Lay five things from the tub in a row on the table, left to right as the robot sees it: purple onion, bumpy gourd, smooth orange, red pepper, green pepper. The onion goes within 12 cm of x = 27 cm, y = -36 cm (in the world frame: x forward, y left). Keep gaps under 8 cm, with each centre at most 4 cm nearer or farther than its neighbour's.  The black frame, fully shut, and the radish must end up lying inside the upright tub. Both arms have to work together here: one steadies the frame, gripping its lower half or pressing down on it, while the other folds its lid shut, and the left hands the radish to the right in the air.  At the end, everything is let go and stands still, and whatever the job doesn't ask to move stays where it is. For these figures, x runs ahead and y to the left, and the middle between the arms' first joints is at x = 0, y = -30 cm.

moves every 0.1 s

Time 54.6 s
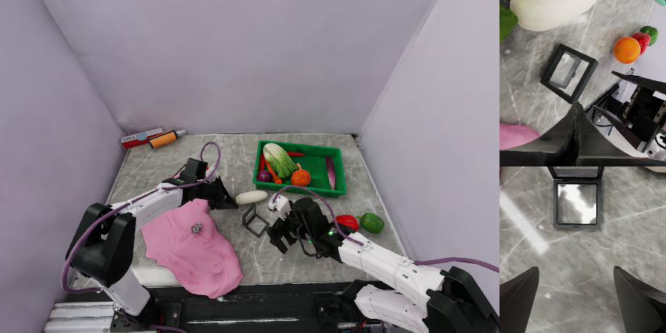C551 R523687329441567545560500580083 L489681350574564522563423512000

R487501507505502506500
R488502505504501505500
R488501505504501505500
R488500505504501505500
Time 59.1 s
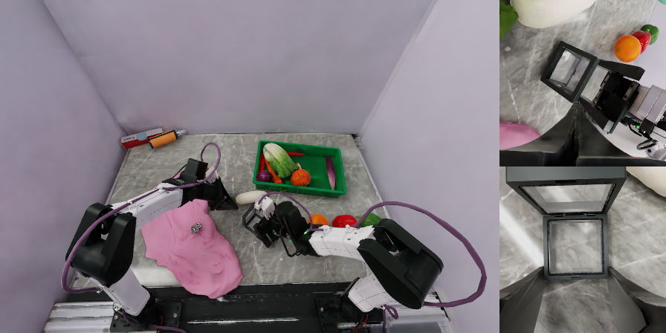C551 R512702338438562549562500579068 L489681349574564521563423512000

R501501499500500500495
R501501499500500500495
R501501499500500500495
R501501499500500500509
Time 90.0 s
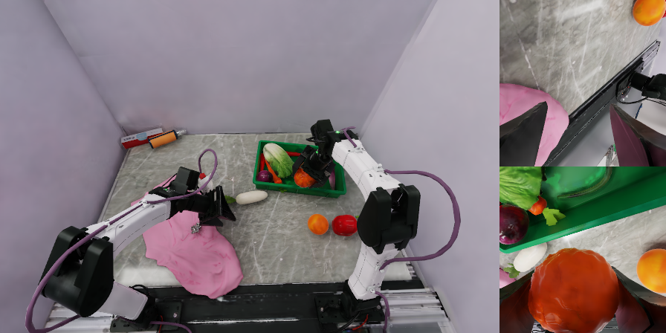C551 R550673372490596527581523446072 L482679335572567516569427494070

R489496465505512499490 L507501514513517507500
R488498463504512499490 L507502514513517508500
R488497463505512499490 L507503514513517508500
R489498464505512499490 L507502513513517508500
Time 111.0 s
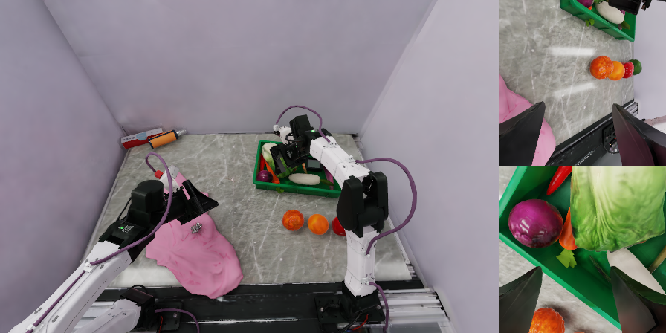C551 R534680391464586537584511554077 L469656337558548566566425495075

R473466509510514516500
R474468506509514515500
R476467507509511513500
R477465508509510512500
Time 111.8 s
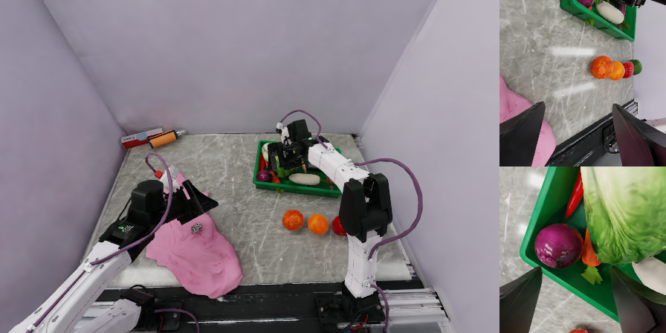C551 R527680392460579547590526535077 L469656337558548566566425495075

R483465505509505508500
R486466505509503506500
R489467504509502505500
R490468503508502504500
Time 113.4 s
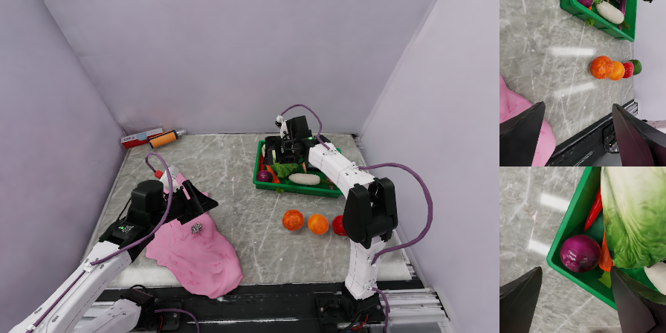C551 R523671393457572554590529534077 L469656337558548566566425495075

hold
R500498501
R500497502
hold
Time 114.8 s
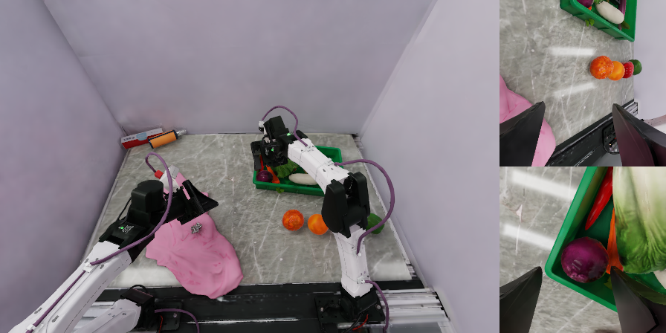C551 R515680393472584547594513532077 L469656337558548566566425495075

R507533494497502494500
R505532495498502496500
R503529498
R501522500
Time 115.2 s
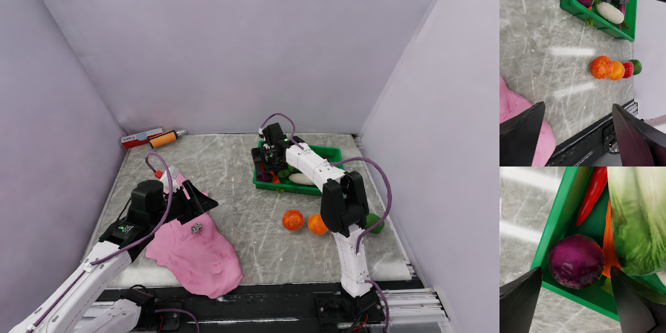C551 R517686392476586545595511531077 L469656337558548566566425495075

R501521500
R501519500
R502520499
R502517498
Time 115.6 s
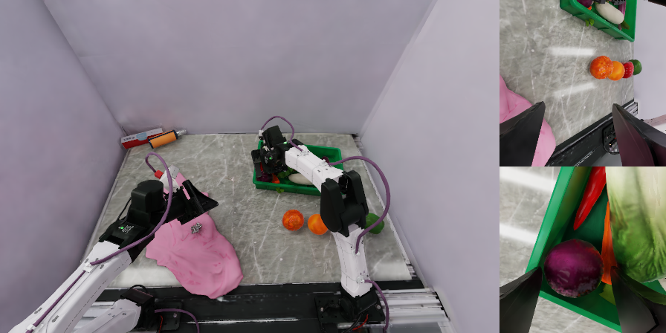C551 R517689393476585546595510531077 L469656337558547566566425495075

R502518498
R501519497
R501521497
R501522496
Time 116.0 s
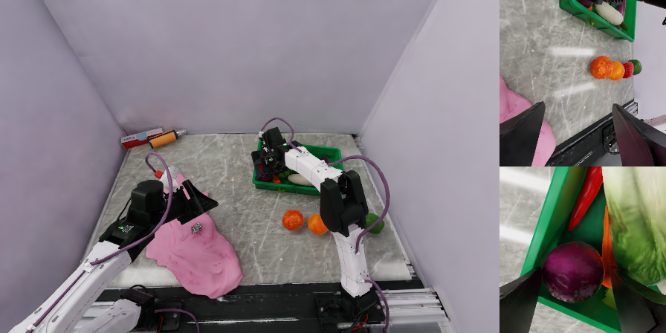C551 R517691393477585547595509530077 L469656337558547566566425495075

R501519496
R501515496
R501511497
R500510497
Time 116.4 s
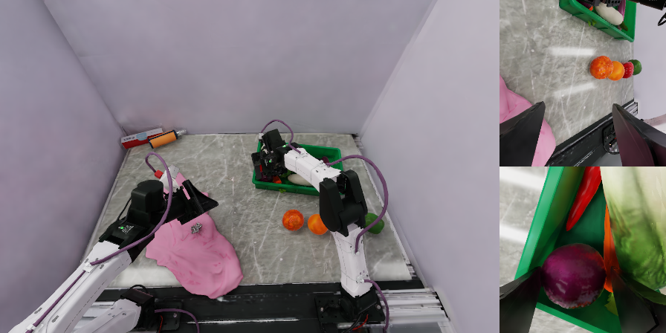C551 R518693393477586546595509530077 L469656337558547566566425495075

R500510497
R500510497
R500509497
R500507497
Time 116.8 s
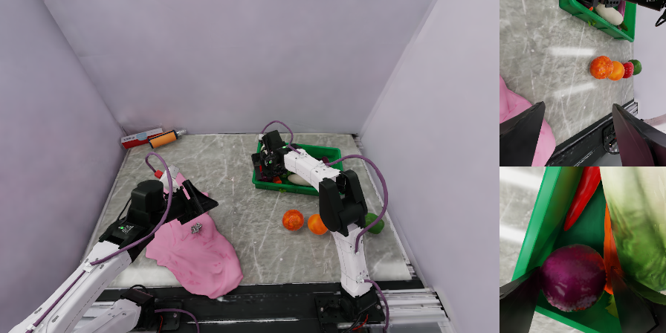C551 R518694393477585547595509530077 L469656337558547566566425495075

R500506497
R501505497
R501505496
R501505496
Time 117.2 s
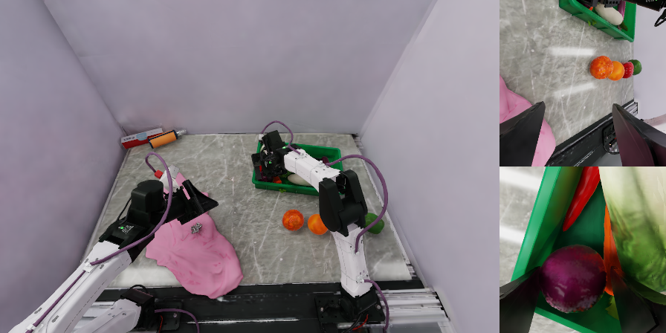C551 R518694393477585547595509530077 L469656337558547566566425495075

R501505496
R501505496
R501505496
R501504496
R501504496
R501504496
R501505496498500500492
R501505496498500500492
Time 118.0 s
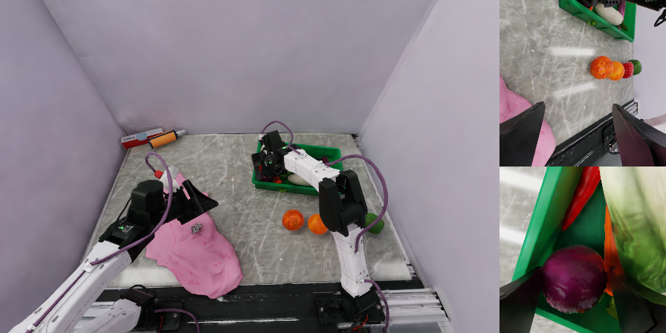C551 R517695393476585548595510531073 L469656337558547566566425495075

R502505495498500500484
R503504495497500499484
R503503495497500499484
R502503495497500499484
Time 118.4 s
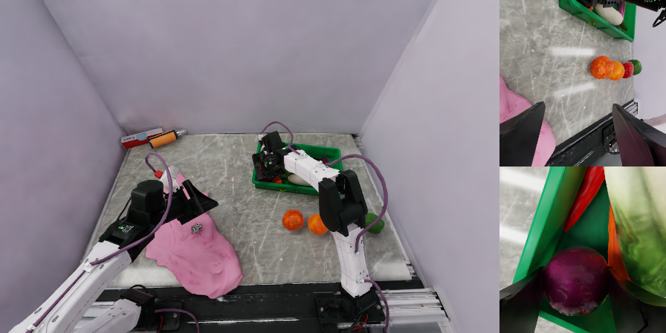C551 R517695393475584547595510531067 L469656337558547566566425495075

R502503495497500499492
R502503495497500499492
R503495499497500499492
R504487502
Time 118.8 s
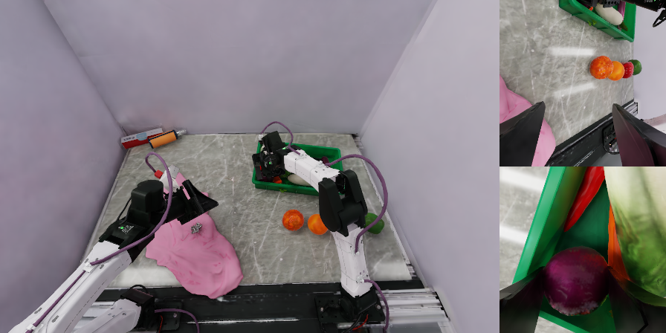C551 R517695393475585547595510531067 L469656337558547566566425495075

R503472504
R503458506
R502439508
R501424511505500502490
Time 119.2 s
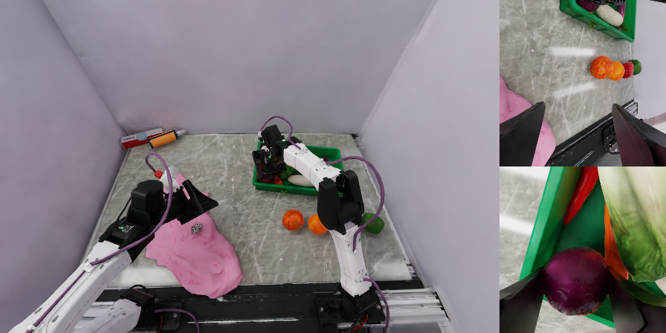C551 R518690391478589541595509530067 L469656337558547566566425495075

R500427511507500502490
R501438509506500502490
R502462505504500501490
R502478505
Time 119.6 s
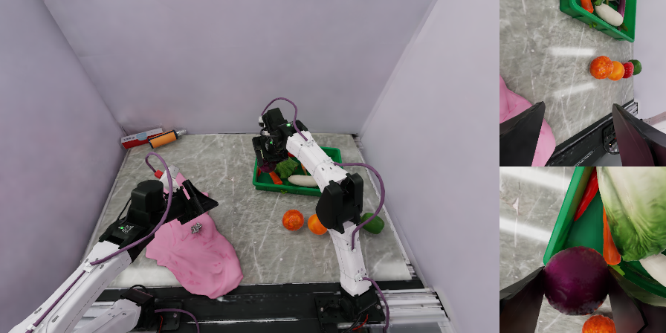C551 R517673392478588542595510530067 L469656337558547566566425495075

R502486506503500501490
R500484510505500502490
R498480513508500503490
R497477516509500503490
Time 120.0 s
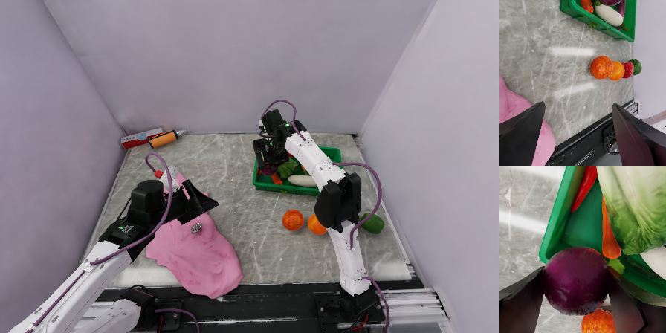C551 R518675391479590539595509530067 L469656337558547566566425495075

R497477515509500503490
R498479514509500503490
R500490508505500502490
R502497503
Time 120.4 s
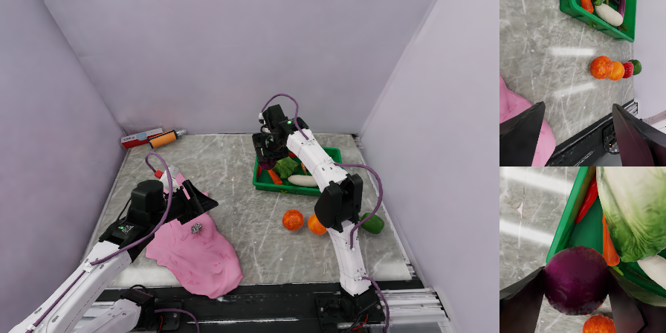C551 R517670394477586545595510530067 L469656337558547566566425495075

R502498500
R501499498
R500499497
R500498497
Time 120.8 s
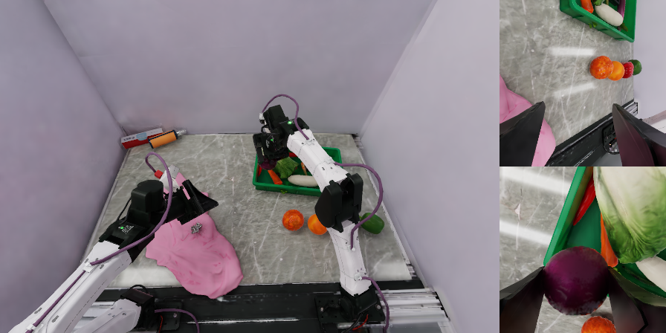C551 R517671395477586545595510530067 L469656337558547566566425495075

R499496498
R499495499
R499495499
R499494499
R499495499
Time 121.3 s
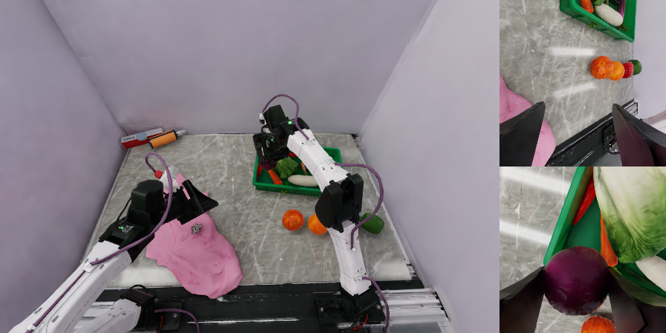C551 R518670394477586545595510530067 L469656337558547566566425495075

R499496499
hold
hold
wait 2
R496501487500493500490
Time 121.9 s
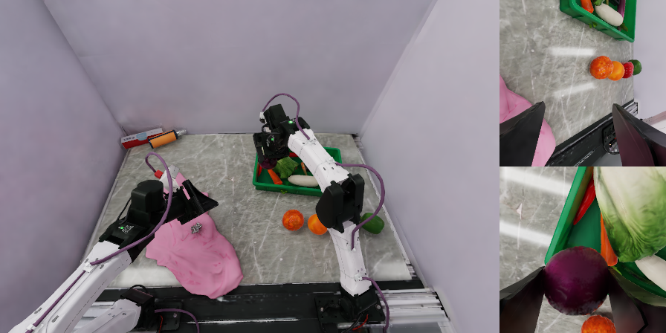C551 R518670394477586545595510530067 L469656337558547566566425495075

R492500475500487500490
R489500462500480500490
R483494460502476502490
R478493459503473503490
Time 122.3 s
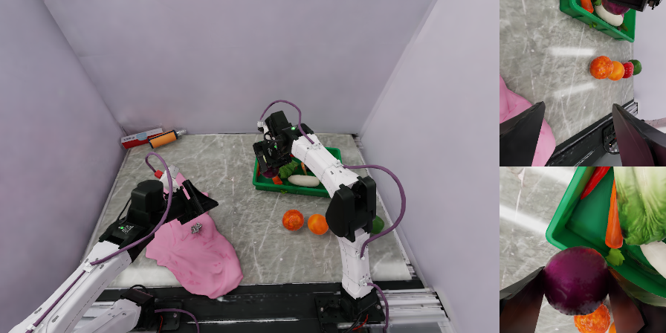C551 R518670383471587539589509544067 L469656337558547566566425495075

R477497459503472503490
R479502459502472502490
R480506457501472501490
R480507457501471501490
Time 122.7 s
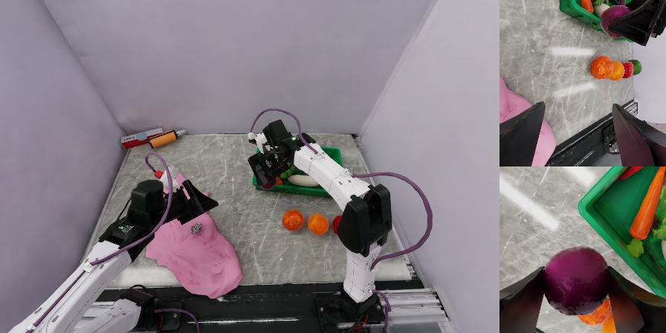C551 R514669371462587533577510563067 L469656337558547566566425495075

R480508456501471502490
R480510455500471502490
R481512455500472502490
R485510469500479502490
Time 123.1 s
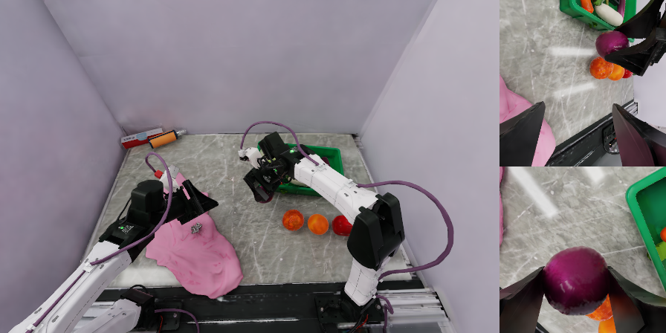C551 R509670355454586521555510583067 L469656337558547566566425495075

R487520474500482502490
R488530478499484502490
R490533479499486501490
R489539484499489501490
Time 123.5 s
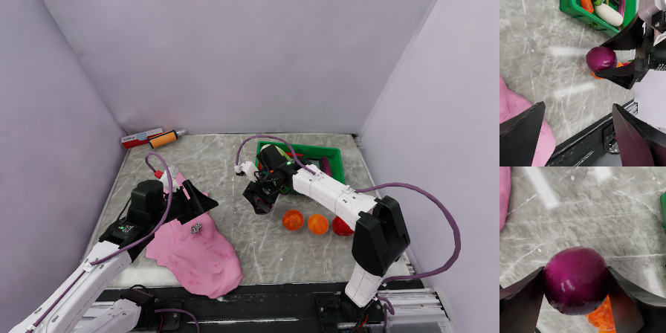C551 R508678348452587513543510590067 L469656337558547566566425495075

R489541493500493502490
R491536498500496503490
R492536501500497503490
R492538502500498503490
